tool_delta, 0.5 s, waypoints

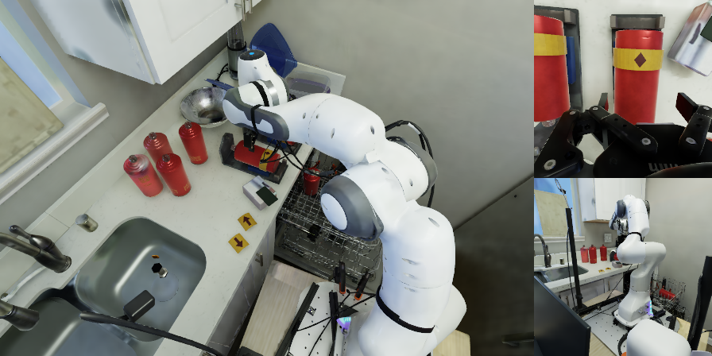R -37 736 664, 1 100 0, -40 0 -91, 88. Camera 878, 0 83 56, 100 0 0

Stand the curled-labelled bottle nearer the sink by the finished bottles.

R497502594499526503500
